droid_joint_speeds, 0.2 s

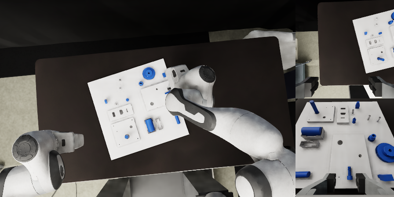R joints -22 34 33 -124 11 150 -60, 540 -99 78, -9 39 -92, 98 21 0, 32. L joints 5 -25 9 -151 6 128 57, 380 350 292, 2 1 -100, -3 -100 -2, 78. Camera 402 23 1285, 10 -1 -99, -10 -99 0

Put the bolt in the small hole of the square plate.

[-0.73, 0.54, 0.48, 0.26, 0.38, -0.56, -0.65, 0.59, 0.00, 0.00, 0.00, 0.00, 0.00, 0.00, 0.00, 0.00]
